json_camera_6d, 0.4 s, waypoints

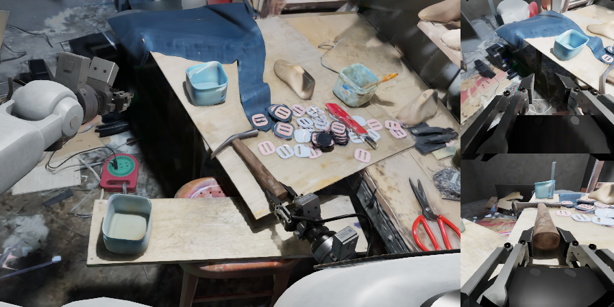R 108 85 951, -53 -61 59, 85 -38 37, 36. L -242 -137 883, 16 -25 96, 96 28 -9, 37. Camera 838, 9 -58 -81
{"right": {"position": [0.108, 0.085, 0.951], "rotation": [0.004, -0.701, -0.713, 0.847, -0.377, 0.375], "gripper": 0.036}, "left": {"position": [-0.242, -0.137, 0.883], "rotation": [0.242, -0.928, -0.282, 0.957, 0.277, -0.090], "gripper": 0.037}}

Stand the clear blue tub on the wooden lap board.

{"right": {"position": [0.107, 0.087, 0.951], "rotation": [0.004, -0.702, -0.712, 0.846, -0.378, 0.377], "gripper": 0.031}, "left": {"position": [-0.242, -0.136, 0.883], "rotation": [0.242, -0.929, -0.281, 0.957, 0.276, -0.090], "gripper": 0.038}}
